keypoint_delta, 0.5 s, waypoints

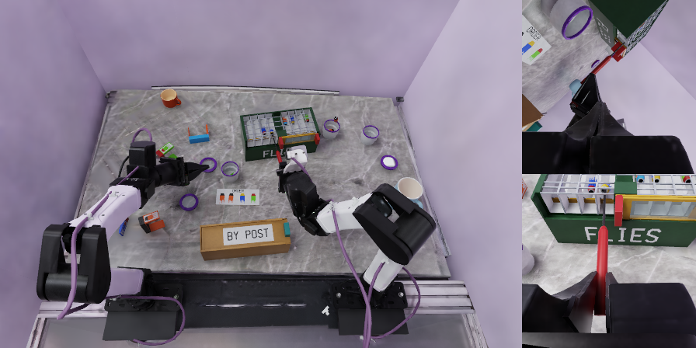R 90 861 525, -21 23 95, 98 1 22, 12. L -149 805 494, 59 55 60, -7 -70 71, 0. Camera 965, 2 86 51, 100 -2 0

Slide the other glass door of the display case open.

R499504507514503502492502496 L500500500500500500500500500
